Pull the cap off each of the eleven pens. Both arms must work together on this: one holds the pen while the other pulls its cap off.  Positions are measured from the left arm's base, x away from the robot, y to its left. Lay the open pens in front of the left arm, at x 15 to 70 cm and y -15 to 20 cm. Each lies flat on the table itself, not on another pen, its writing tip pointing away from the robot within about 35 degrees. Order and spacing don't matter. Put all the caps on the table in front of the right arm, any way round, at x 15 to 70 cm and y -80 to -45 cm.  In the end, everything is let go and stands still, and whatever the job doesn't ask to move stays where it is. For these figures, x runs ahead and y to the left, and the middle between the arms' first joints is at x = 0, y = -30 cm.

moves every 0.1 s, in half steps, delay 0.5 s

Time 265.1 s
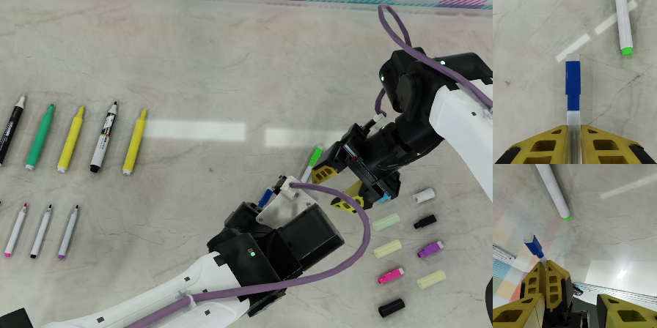C569 R525668306438573472569533435035 L500675298498581558576539448008

R458490496501494518500 L526420537527498479493
R464494498501494516500 L524420535527496479493
R468496498501496516500 L524420535527494479493
R474498499503498514500 L522428531523494481493
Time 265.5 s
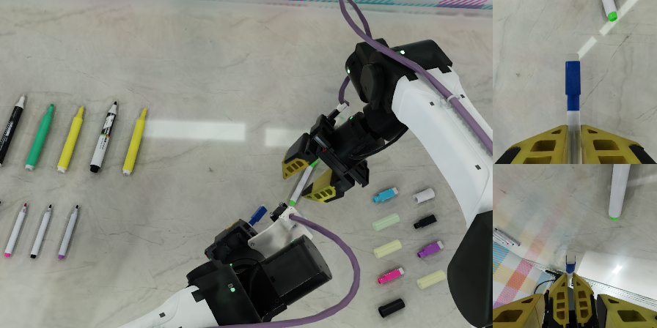C569 R514668308435568467571541443035 L498672292500578562564548440008

R476500499503500512500 L519448525517496485493
R474502497503500512500 L517470517509498490493
R476494501505502512500 L515484511506500494493
R478488503505502512500 L512488507504500494493
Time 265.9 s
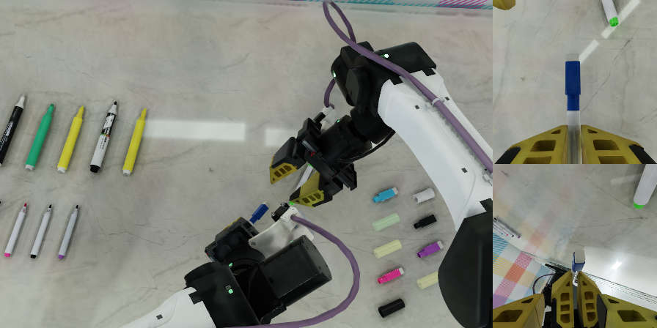C569 R509667306434565464572543445035 L498670293501576565564549441008

R480484501504502510500 L510488507502500494493
R484480501504502508500 L510490506502500494493
R486478503504502508500 L506492504
R488474503504502508500 L504496504
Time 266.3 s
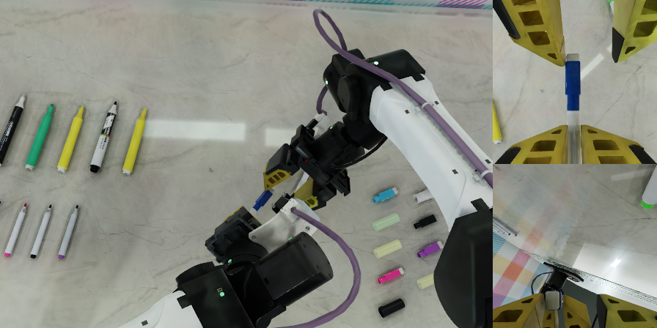C569 R507669304433564462572543446035 L499664296504571570567550446008

R490472504506502508500
R490474504506502508500 L496504498
R490472504506502508500 L496504498
R492474504506502506500 L496504498
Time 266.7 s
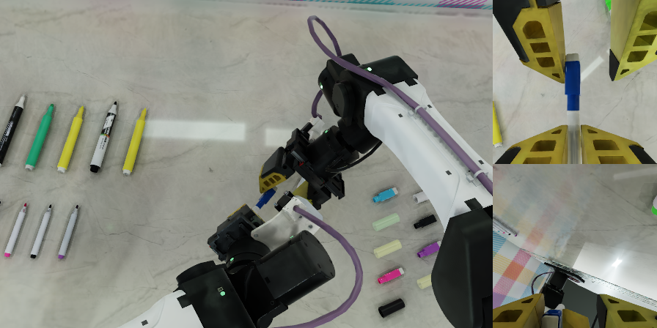C569 R506671304432563462572544446035 L500662296505570571568550446008

R492474506504502506500 L496504498
R494482506504502506500 L496504496
R496490506 L496504496
R498496504 L496504496
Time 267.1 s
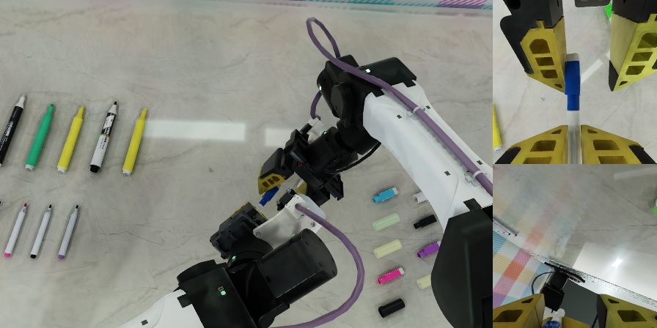C569 R506671304432563462571544446035 L501661297507569572569549446008

R500498504 L496504496
L496504496
L496504496
L496504496
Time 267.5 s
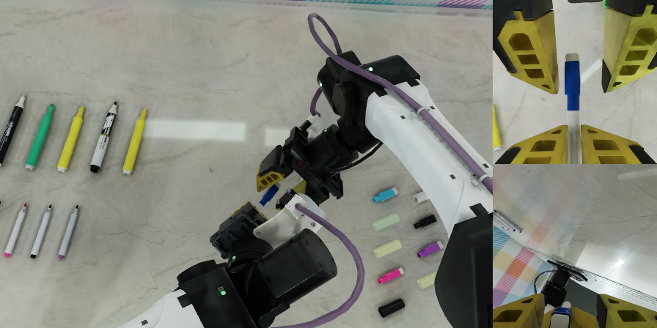C569 R505668304431562464570546446035 L501661297507569572569549446008

L496504496
L496506498
L496506498
L496506496
L498506496
L498506496
L496506498
L496506498
L496506498
L498506496
R500500500500500500465 L498506496
R500500500500500500465 L498504498
R500500500500500500486 L498504498
R502502500500500498491 L496502500
R500502500500500498491 L496502500
